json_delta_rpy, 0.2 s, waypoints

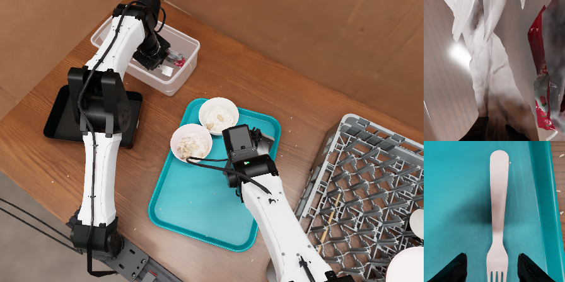R 354 63 69, 35 7 -93, 12 -99 -3, 36. L 507 486 53, 20 11 -97, 97 -14 19, 6. Camera 133 27 773, 31 21 -93, 55 -84 -1

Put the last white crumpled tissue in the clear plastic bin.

{"right": {"position": {"x": -1.6, "y": 0.3, "z": -5.6}, "rotation": {"roll": -1.2, "pitch": -0.9, "yaw": -0.5}}, "left": {"position": {"x": 6.1, "y": 0.1, "z": -0.3}, "rotation": {"roll": -0.3, "pitch": -1.0, "yaw": 0.5}, "grip": 0.02}}
